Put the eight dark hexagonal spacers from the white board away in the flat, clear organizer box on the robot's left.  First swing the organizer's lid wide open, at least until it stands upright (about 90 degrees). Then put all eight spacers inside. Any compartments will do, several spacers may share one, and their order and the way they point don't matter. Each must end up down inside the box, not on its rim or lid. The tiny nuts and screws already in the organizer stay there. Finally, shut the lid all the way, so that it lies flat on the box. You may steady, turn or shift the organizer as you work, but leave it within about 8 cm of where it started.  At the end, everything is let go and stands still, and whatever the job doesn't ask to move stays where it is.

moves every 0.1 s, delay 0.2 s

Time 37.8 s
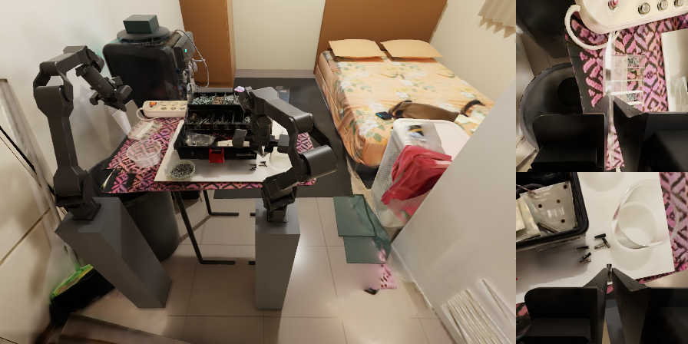C545 R504636412507596526598498480004 L357634481532594514593472476001

R489488503
R493493502
R497497501
hold
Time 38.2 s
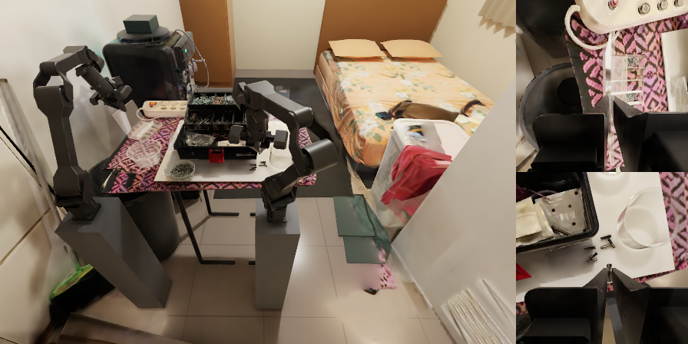C545 R500633413508596526598498480004 L357634481532594514593472476001

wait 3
R498498502501499500496
R494495509502497500496
R487492519504495500496
R479489529506492501496
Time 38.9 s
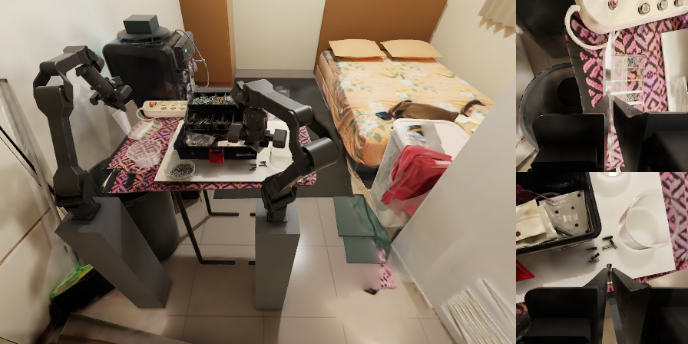C545 R500632413508596527598498480004 L357634481532594514593472476001

R470486537507490501496
R463484543508488500496
R454484549509487500496
R447484553511485500496
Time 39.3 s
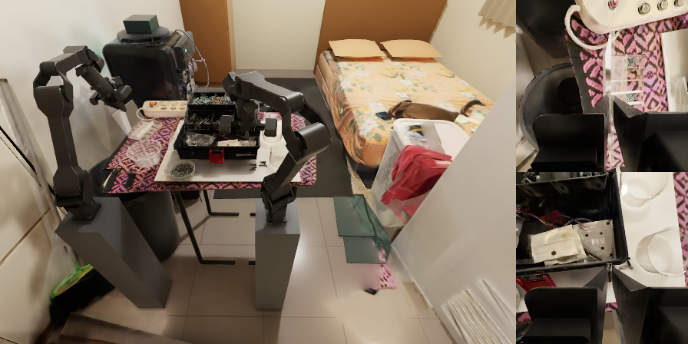C545 R490628425503594535600500492004 L357634481532594514593472476001

R440486555512484501496
R432489555512484501496
R427493554513484500496
R422496550514483500496
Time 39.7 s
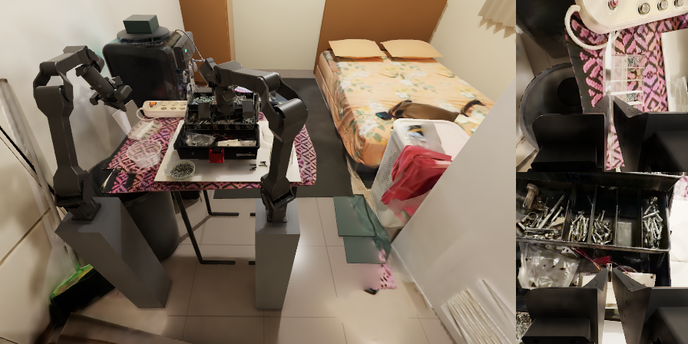C545 R468623446494588548599500513004 L357634481532594514593472476001

R419502545514483500496
R417506540514484501496
R418510533514485501496
R422514526514486501496
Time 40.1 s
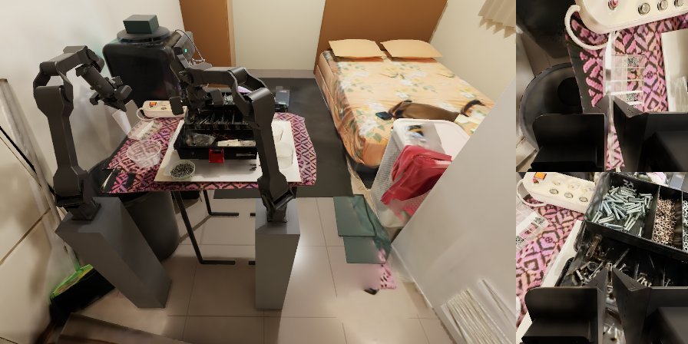C545 R436624465480578560593496536004 L357634481532594514593472476001

R425516519513487501496
R431519513512488501496
R438518507511489501496
R447518503510491501496
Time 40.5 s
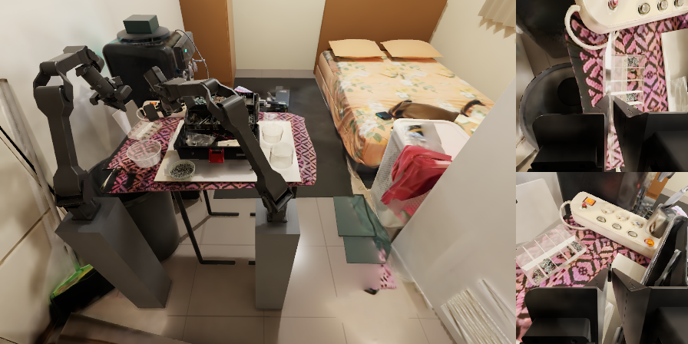C545 R405632474466566567584489553004 L357634481532594514593472476001

R456516500509493501496
R466514499507494501496
R475511498505496500496
R486506500503498500496
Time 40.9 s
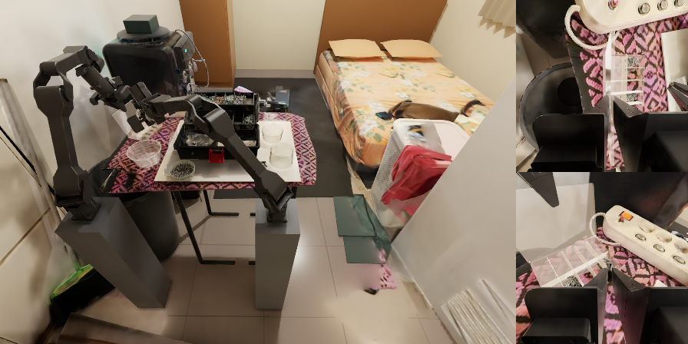C545 R384640475456557570577483562004 L357634481532594514593472476001

R494501499
hold
hold
hold
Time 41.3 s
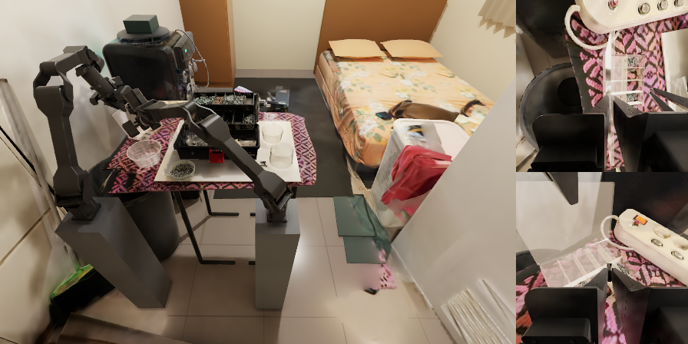C545 R379643474454554571575481563004 L357634481532594514593472476001

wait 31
R500505502
R499510504
R498512504
R498513503
R499507502
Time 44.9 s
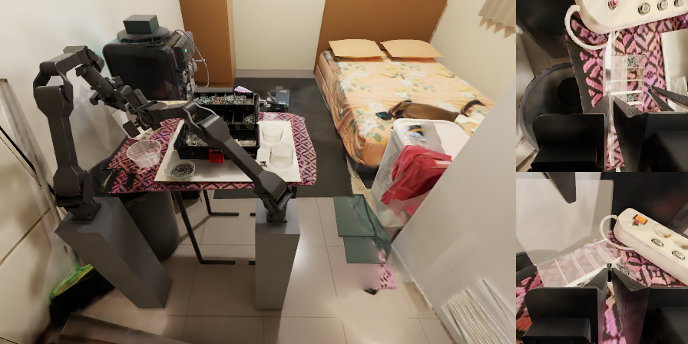C545 R379645475454554571575481563003 L357634481532594514593472476001

R499507501
R499508501
R499508501
R500507501
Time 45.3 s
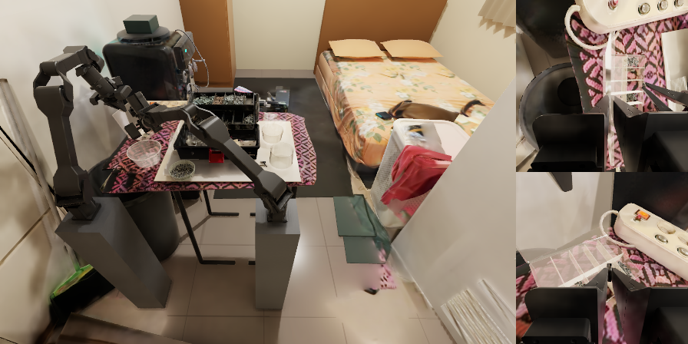C545 R379647476454554571575481563003 L357634481532594514593472476001

R499503500
hold
hold
R500501500500500500517
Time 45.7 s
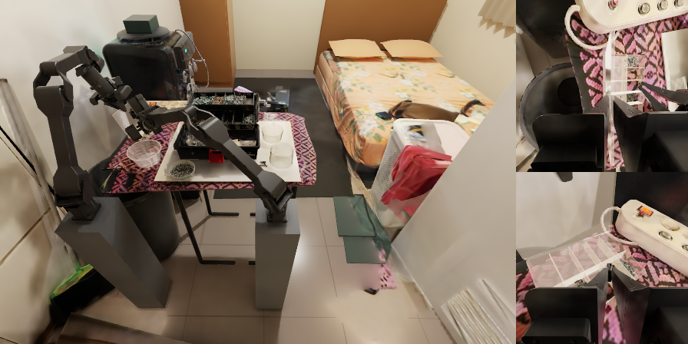C545 R379649476454554571575481563003 L357634481532594514593472476001

R500501500500500500517
R500501499500500500515
hold
R500495498
R502488497
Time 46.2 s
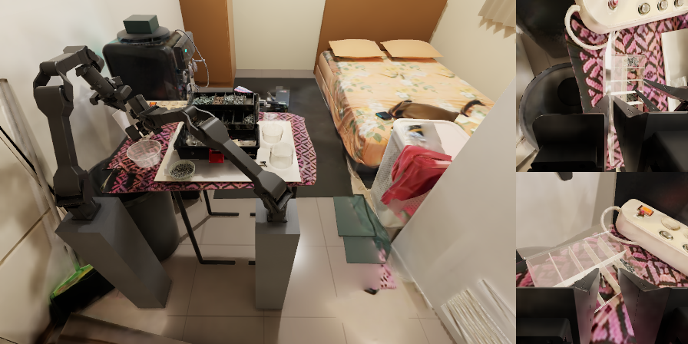C545 R379650476454554571575481563021 L357634481532594514593472476001

R502488498
R502488496
R503488495
R503488495
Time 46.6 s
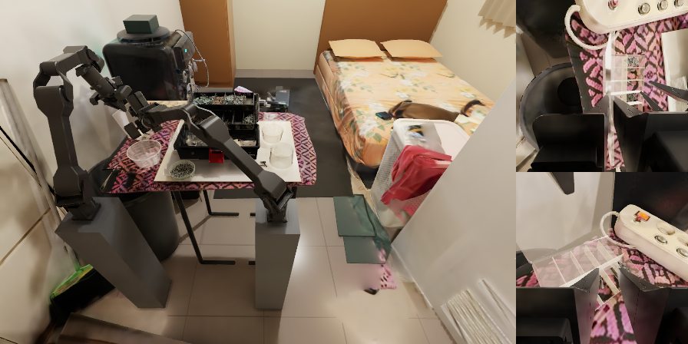C545 R379646476454554571575481563021 L357634481532594514593472476001

R501492497
hold
hold
hold
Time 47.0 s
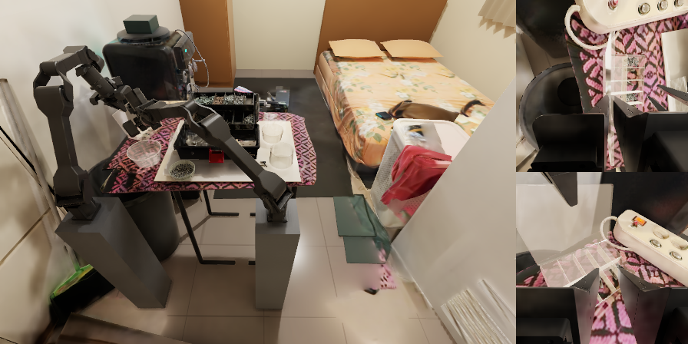C545 R379642474454554571575481563021 L357634481532594514593472476001

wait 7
R502499500
R511496502499500498500
R523490504497501497500
R535485505495502495500
R546481503493503494500
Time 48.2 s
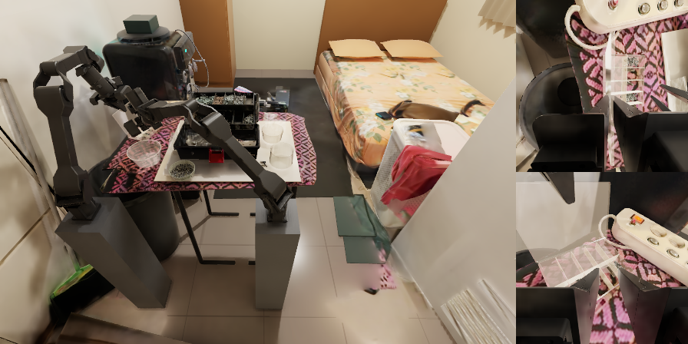C545 R382642474455555570575481563021 L357634481532594514593472476001

R557480499491504493500
R567480495489504493500
R575480487488505493500
R582482480487506493500
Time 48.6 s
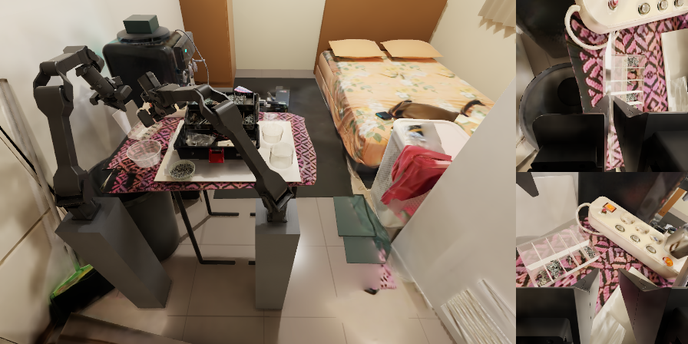C545 R402633475464566566576480562021 L357634481532594514593472476001

R585484470486506493500
R587487461485506493500
R586492453484506494500
R583497446484507495500
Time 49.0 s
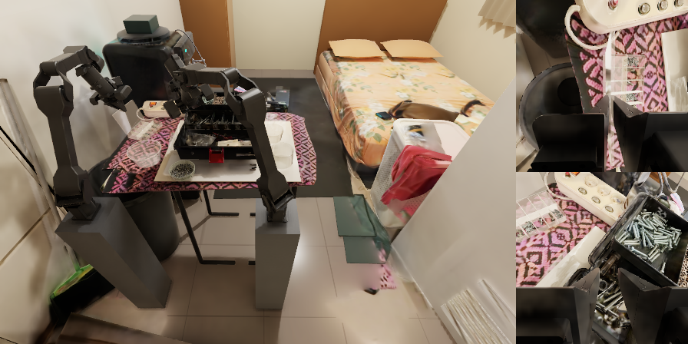C545 R435624466476580555580484558021 L357634481532594514593472476001

R577501440484507496500
R571505436484507496500
R562508437485507497500
R553510439486506498500
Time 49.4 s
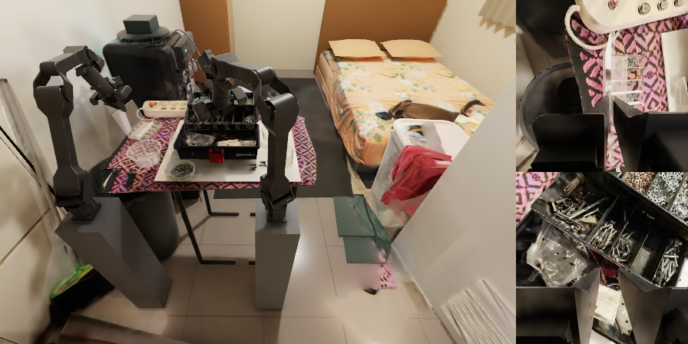C545 R468621445487591538584490553021 L357634481532594514593472476001

R544511444488506499500
R535512449489505499500
R526511458491505499500
R518508469494503500500
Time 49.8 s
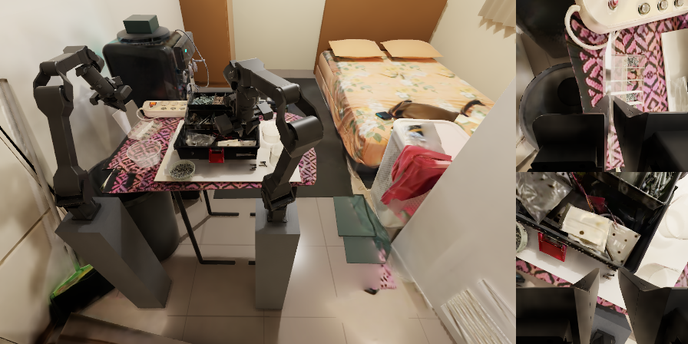C545 R489624421492597522589497546021 L357634481532594514593472476001

R510505483496502500500
R504502493
hold
hold
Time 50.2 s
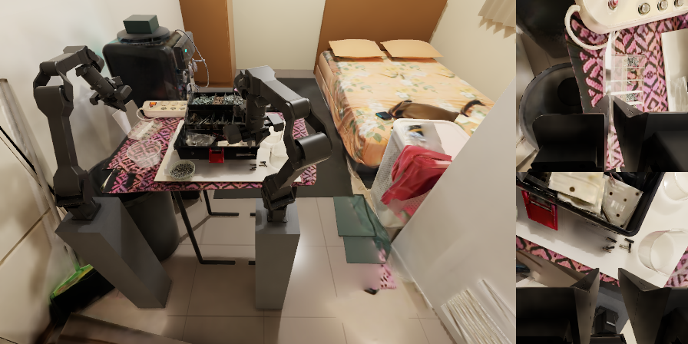C545 R495626411493599515591500542021 L357634481532594514593472476001

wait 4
R499500500500503501500
R499501500500506501500
R499500500500510501500
R500501500499512501500
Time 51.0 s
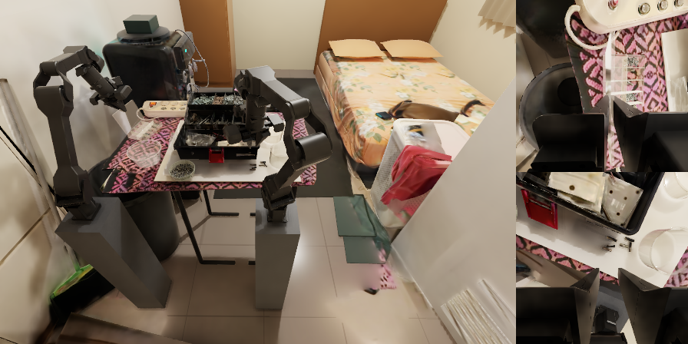C545 R495626410493599515592500540021 L357634481532594514593472476001

R500501501499515502500
R500501501498517502500
R500501500498519502500
R499501500498521502500
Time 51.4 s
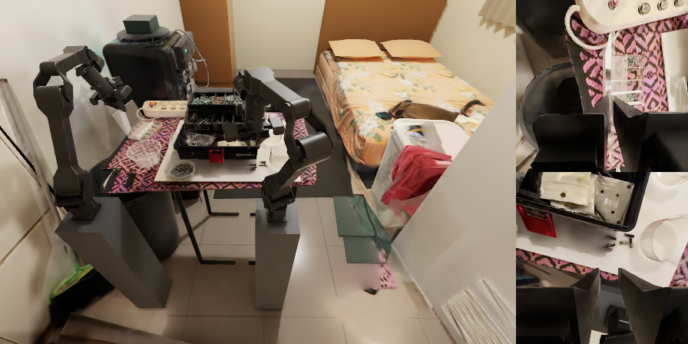C545 R495626410494599515597502523021 L357634481532594514593472476001

R499501501499523502500
R499502501499524502500
R500501501499525503500
R500502501499526503500
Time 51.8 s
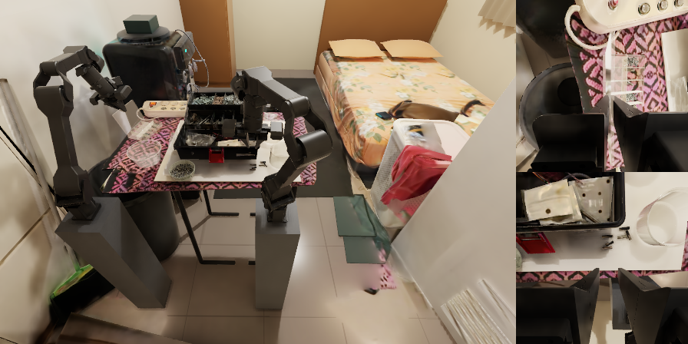C545 R494627411497599514600505493021 L357634481532594514593472476001

R499502501499526503500
R499502500499527503500
R499502500499527503500
R499501501499526502500
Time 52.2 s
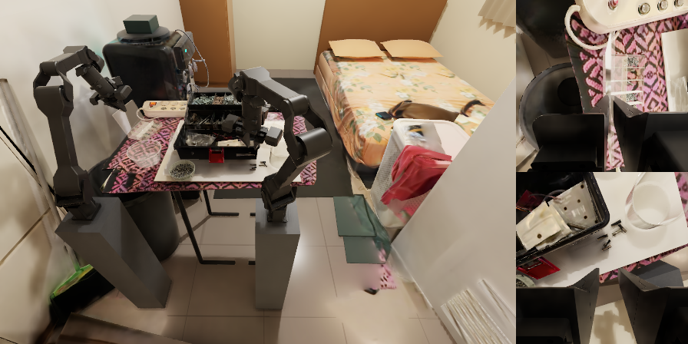C545 R494627411499599514591507458021 L357634481532594514593472476001

R500501501499525502500
R500501501500525502500
R499501500500523502500
R499501500500522502500
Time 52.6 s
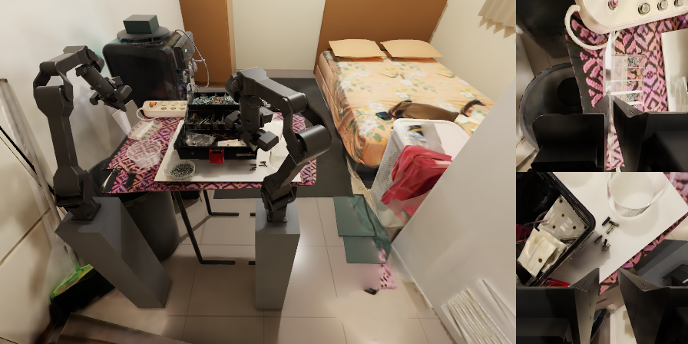C545 R494628411502599514570509429021 L357634481532594514593472476001

R500501501501520502500
R500501501501519502500
R500501500500516501500
R499501500500513501500
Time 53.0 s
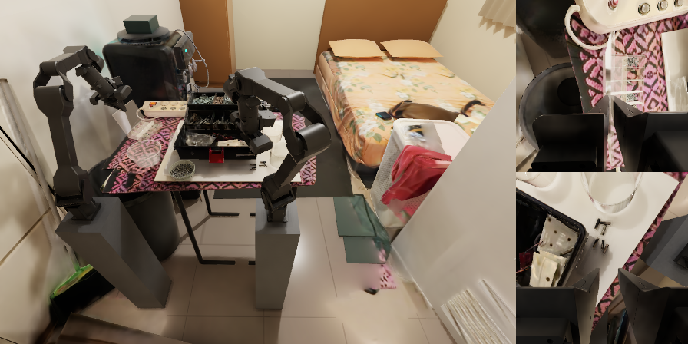C545 R494628412504599514545511412021 L357634481532594514593472476001

R499501501501511501500
R500501501501508501500
R500501501500505500500
hold
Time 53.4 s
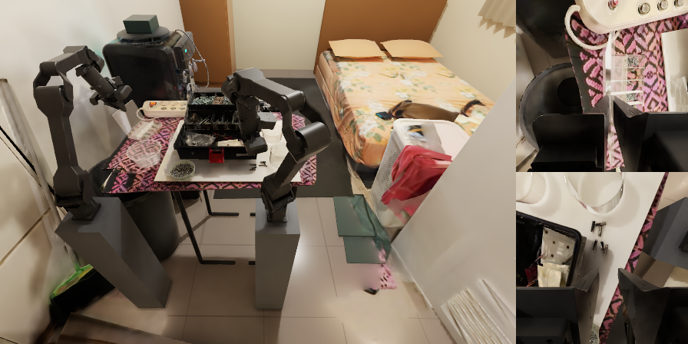C545 R493628412505599514529512405021 L357634481532594514593472476001

hold
hold
hold
hold
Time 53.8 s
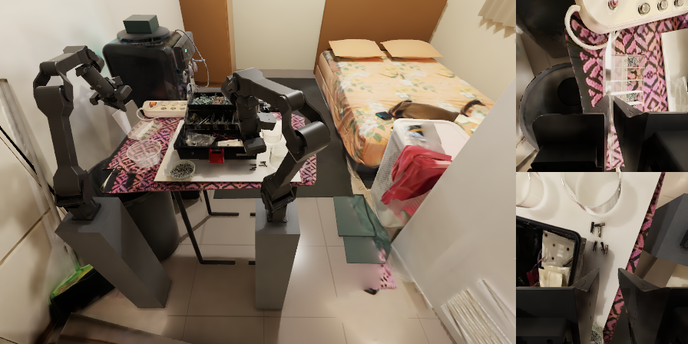C545 R494629412506599514526512404021 L357634481532594514593472476001

hold
R500505501
R500512502
R501512501
R501512502
R501514502
R501513502
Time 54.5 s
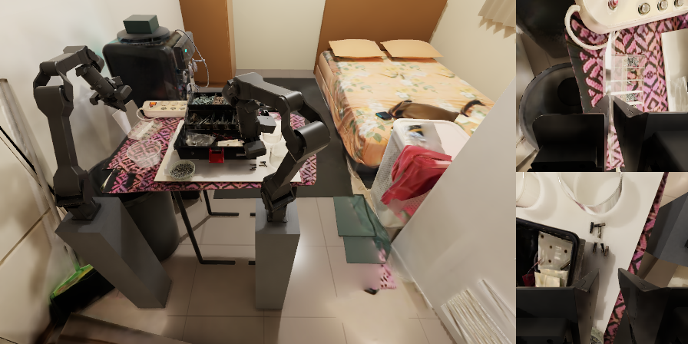C545 R494632413506599514526512404021 L357634481532594514593472476001

R501512502
R501512502
R500512501
R500511501
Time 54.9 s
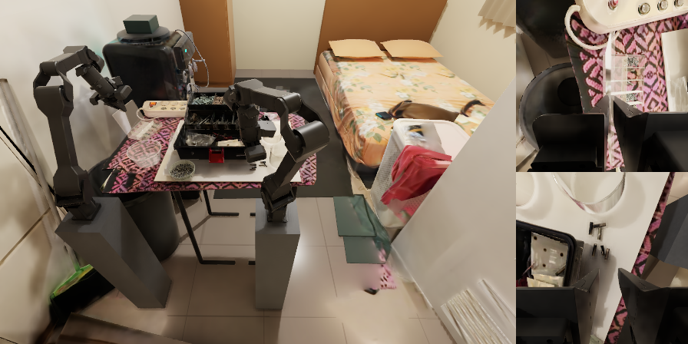C545 R494637414506599514526512404021 L357634481532594514593472476001

R500511501
R501511502
R501509501
R500508501
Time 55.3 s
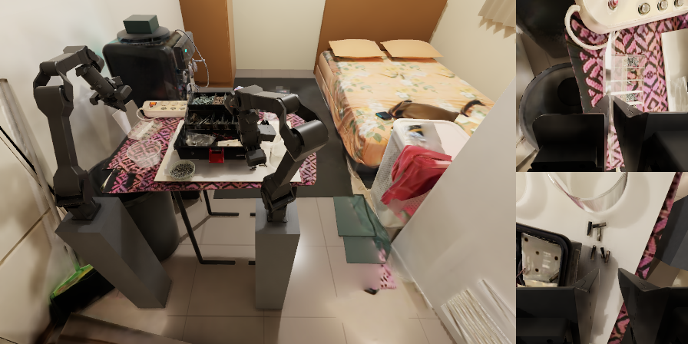C545 R494642414506599514526512404021 L357634481532594514593472476001

R500507501
R500507501
R501506500
R500506500
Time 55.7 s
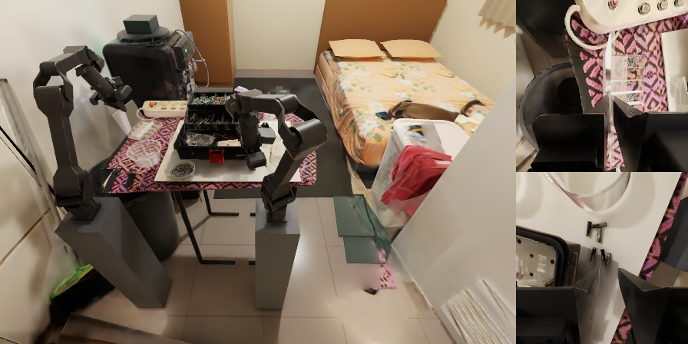C545 R494645415506599514526512404021 L357634481532594514593472476001

R500505501
R500504500
R500504500
R501505500
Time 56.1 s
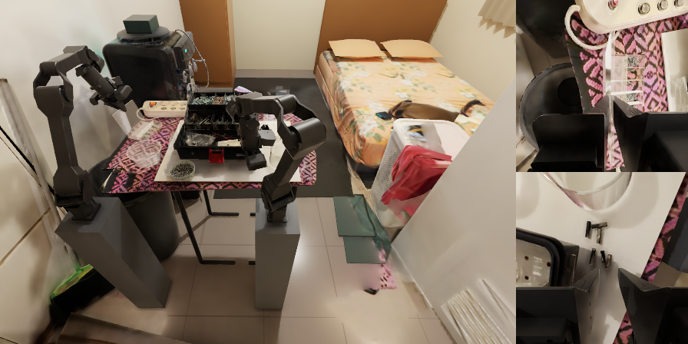C545 R495647415506599514526512404021 L357634481532594514593472476001

R500505501
R501505501
R500505500
R500505500
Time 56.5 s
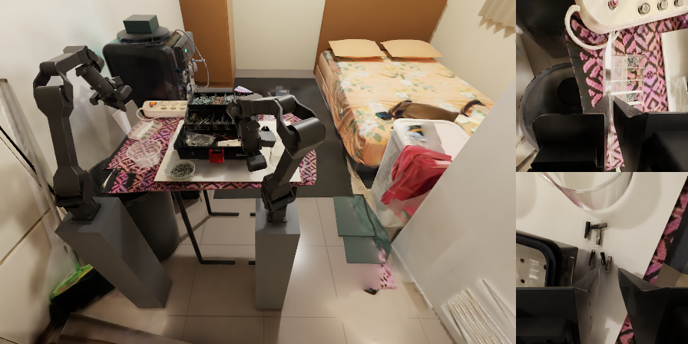C545 R495648415506599514526512404021 L357634481532594514593472476001

R500505500
R500505501
R500504500
hold
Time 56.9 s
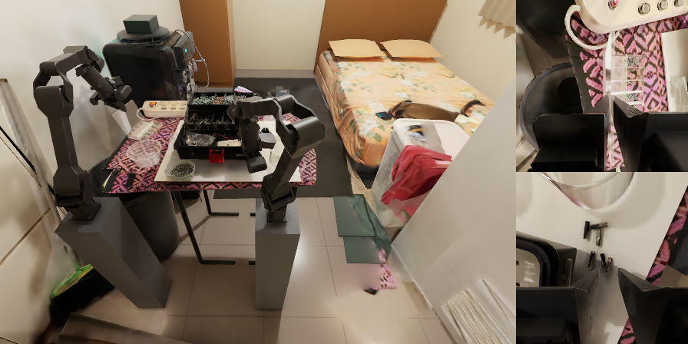C545 R495650415506599514526512404021 L357634481532594514593472476001

hold
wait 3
R499504501
R498507502500502500500
R498510502
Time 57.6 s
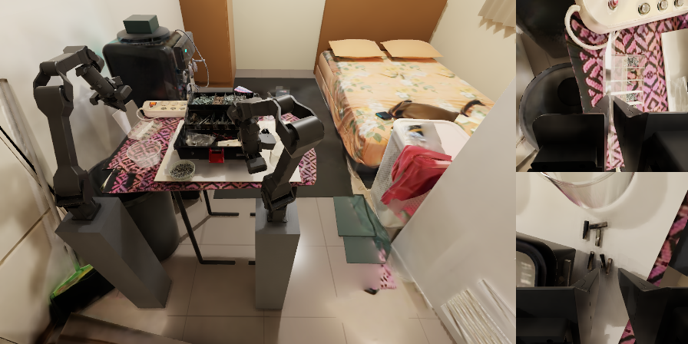C545 R495651415506599514526512404021 L357634481532594514593472476001

R499510501
R500508502
R501507501
R500505501
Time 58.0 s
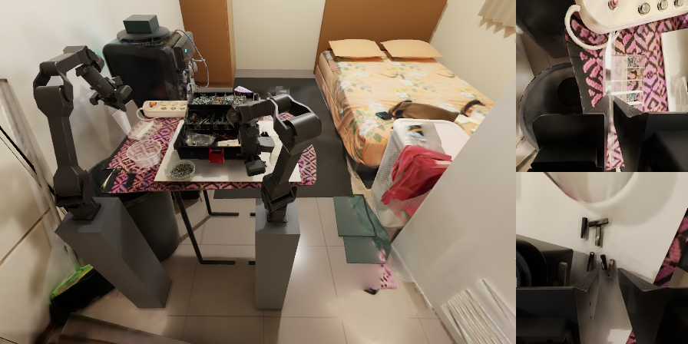C545 R494655416506599514524512404021 L357634481532594514593472476001

R501504500
R500503501
R500502500
R501501500500501500478
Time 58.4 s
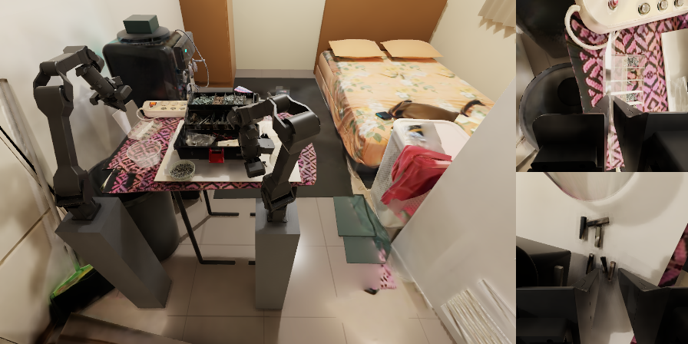C545 R494656416506599514524512404021 L357634481532594514593472476001

R501501500500501500478
R500501501501500500491
R500501500500500500492
R501500499500500500492
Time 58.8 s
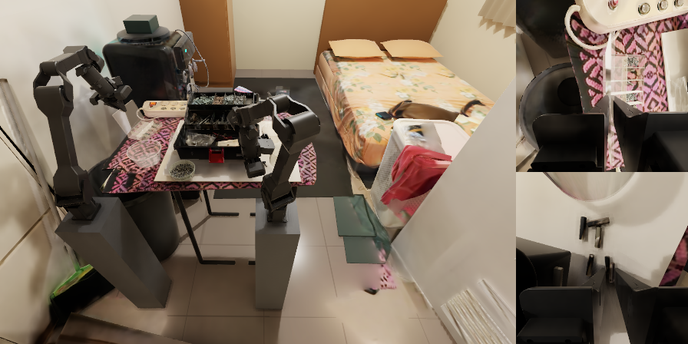C545 R494657416506599514524512404008 L357634481532594514593472476001

R501500499499500500492
R500495499
R499489498
R499485498
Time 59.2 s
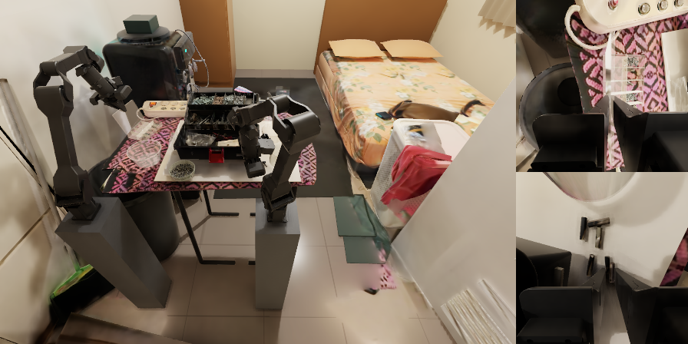C545 R494656416506599514524512404008 L357634481532594514593472476001

R499485498
R499485498
R499485498
R498485498
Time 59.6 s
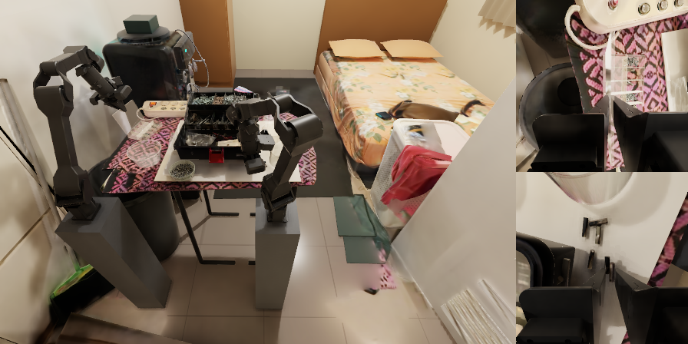C545 R494651415506599513524512404008 L357634481532594514593472476001

R498485498
R499489499
R499489499
R498487499
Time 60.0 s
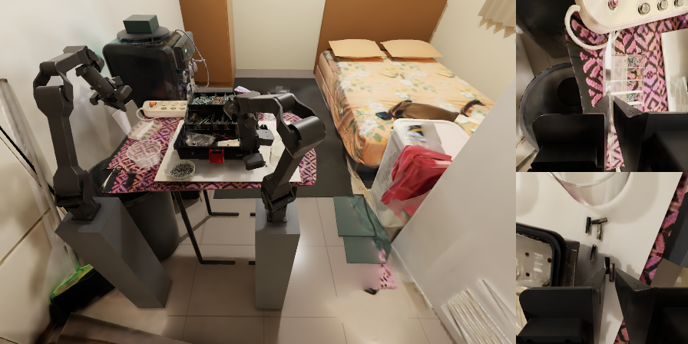C545 R493646415506599513524512404008 L357634481532594514593472476001

R497485499
R498488499
R498488499
R497487499
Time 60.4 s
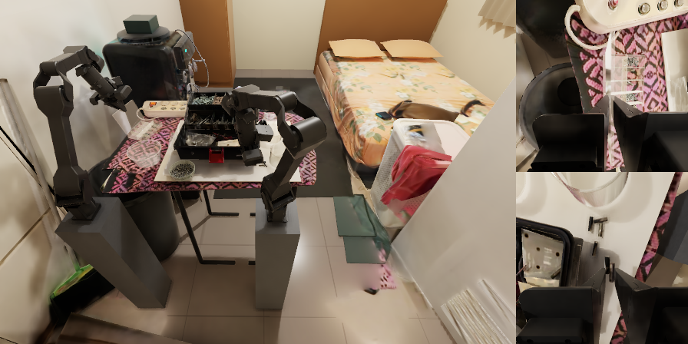C545 R492641414506599513524512404008 L357634481532594514593472476001

R497485499
R498488500
R497489500
R496487499
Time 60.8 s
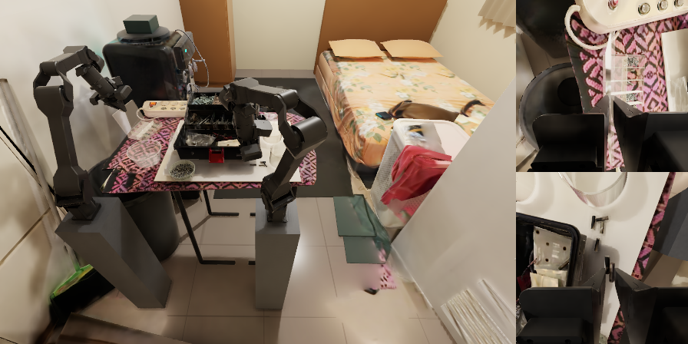C545 R491636414506599514524512404008 L357634481532594514593472476001

R495485499
R497490500
R496491500
R494488501
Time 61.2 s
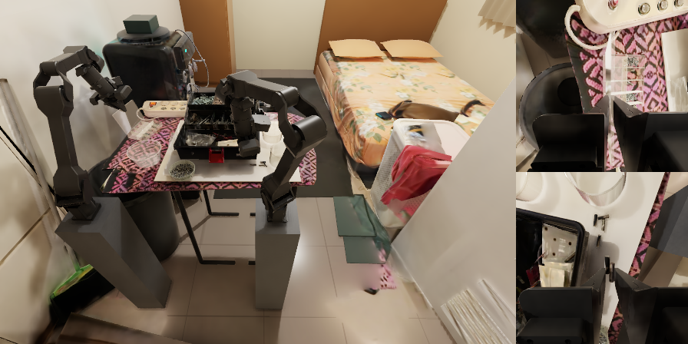C545 R489631414506599514524512404008 L357634481532594514593472476001

R493486500
R496491500
R496492501
R494490501
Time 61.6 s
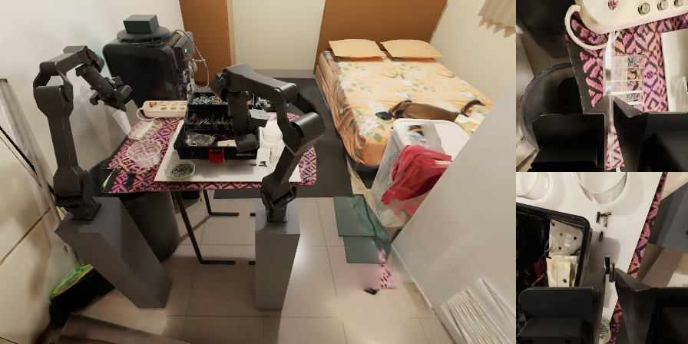C545 R487626414506599514524512404008 L357634481532594514593472476001

R492488501
R491489502
R490490503
R491491503
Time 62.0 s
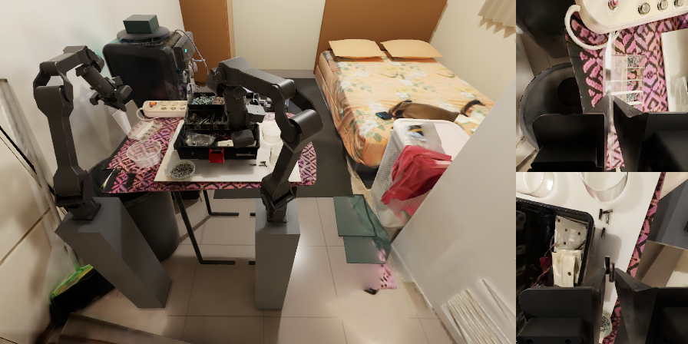C545 R485623414506599514524512404008 L357634481532594514593472476001

R495495502
R499498500
hold
hold
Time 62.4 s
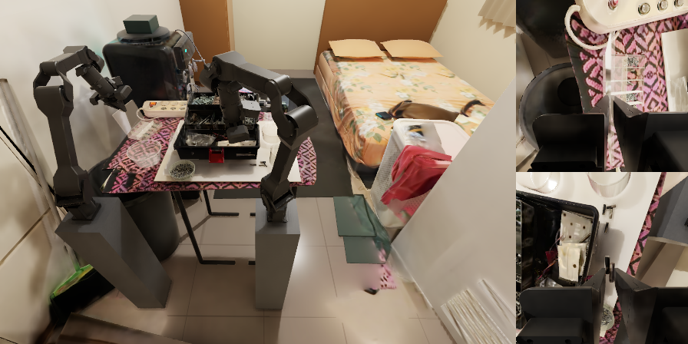C545 R482620415506599514524512404008 L357634481532594514593472476001

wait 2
R499500502
R496500504501498500492
R491500508502494500492
R487499512503491501492
R483499516503488501492
